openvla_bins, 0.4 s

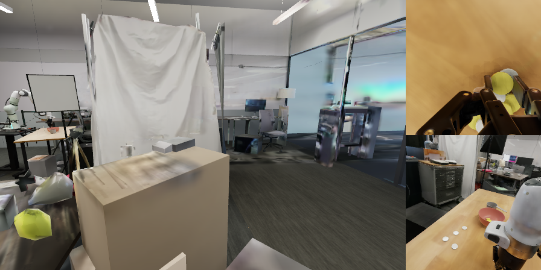R -2722 -125 3513, 1 98 20, -90 -8 43, 27. Camera 615, 0 -98 -20

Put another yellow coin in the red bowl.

157 105 93 128 237 150 0
